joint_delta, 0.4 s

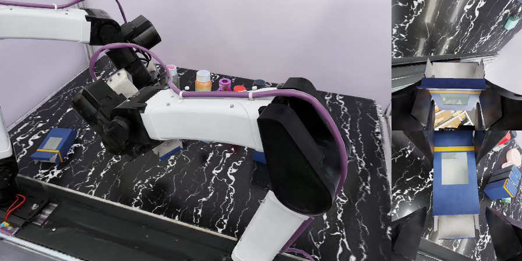R joints 81 77 59 -36 54 13, 172 -34 200, 86 22 -47, 47 -71 52, 86. L joints -38 97 82 -52 20 -72, 254 6 176, 10 -50 -86, 49 -73 48, 62. Camera -305 -324 651, 72 31 -63, 40 -92 0

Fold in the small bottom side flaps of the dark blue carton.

R499473466509483500501 L500500500500500500495
